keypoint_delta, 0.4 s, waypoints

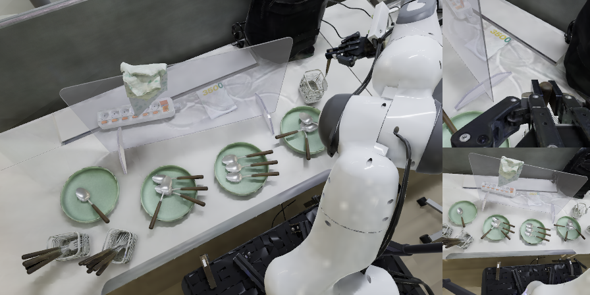R 365 746 649, -74 60 29, 37 2 93, 15. Camera 1039, 0 92 38, 100 0 0

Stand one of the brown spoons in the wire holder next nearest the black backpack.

R497505523503492523492491494
